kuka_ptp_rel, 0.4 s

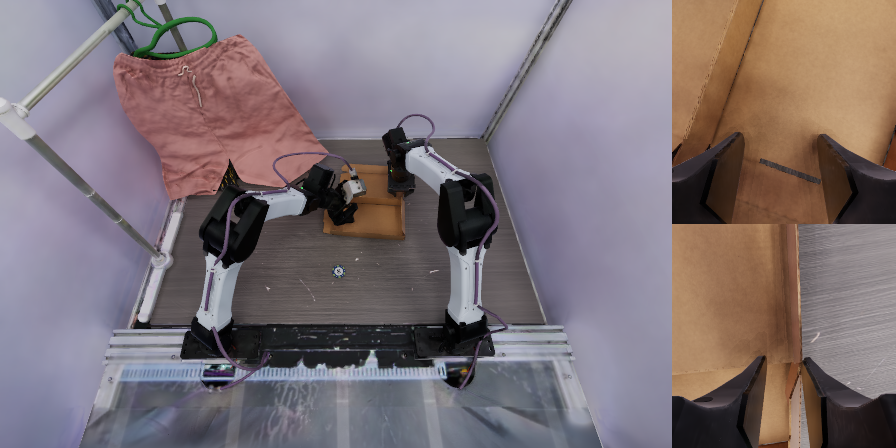R joints 16 126 101 -47 16 19, 458 -213 53, 36 -18 -91, -12 -98 15, 24. L joints -33 127 82 0 32 30, 404 -47 21, 20 -77 -61, -97 -24 -2, 55. Camera -116 -7 855, 49 1 -87, -1 -100 -1

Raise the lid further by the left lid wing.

R: PTP_REL {A1 -0.07, A2 1.21, A3 0.93, A4 3.21, A5 2.07, A6 -1.70}
R: GRIP(23.7)
L: PTP_REL {A1 -0.06, A2 0.03, A3 0.22, A4 -0.27, A5 -0.41, A6 -0.10}
L: GRIP(54.8)
